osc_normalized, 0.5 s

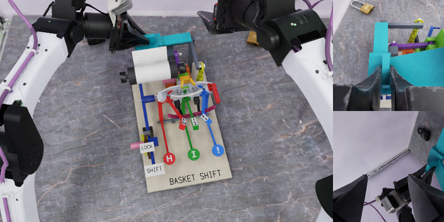R 516 -72 341, 79 33 -51, -55 4 -83, 60. L 507 68 219, 17 -95 -26, -98 -18 1, 10. Camera 5 6 868, 42 1 -91, 0 -100 -1

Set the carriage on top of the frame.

[0.000, 0.000, 0.000, 0.000, 0.000, 0.000, -0.35, 0.013, -0.111, 0.008, -0.013, -0.004, -0.016, 1.00]
